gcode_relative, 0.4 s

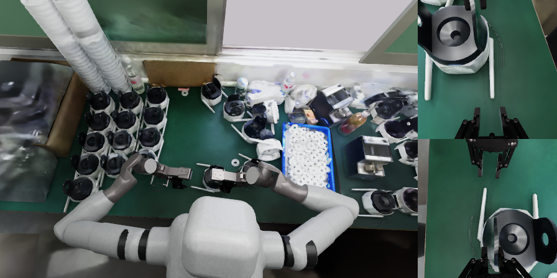R 253 -27 107, 4 53 -85, 100 -7 0, 13. L 263 134 62, -10 -58 -81, -99 16 0, 29. Camera 30 34 1145, 40 0 -92, 4 -100 2

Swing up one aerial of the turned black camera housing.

T1 G91 G1 X0.8 Y1.6 Z0.7 A0.2 B-0.2 C0.2 S0.0
T2 G91 G1 X0.0 Y0.0 Z0.0 A0.0 B0.0 C0.0 S29.1
